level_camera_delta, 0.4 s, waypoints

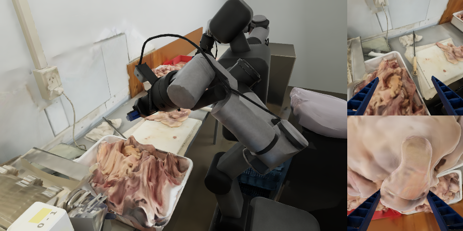R 168 471 1454, -21 94 27, -79 0 -61, 83. L -100 342 590, -55 60 58, 71 -3 70, 101. Camera 677, 0 52 86, 100 0 0

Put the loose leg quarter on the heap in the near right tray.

R501508499500500499461
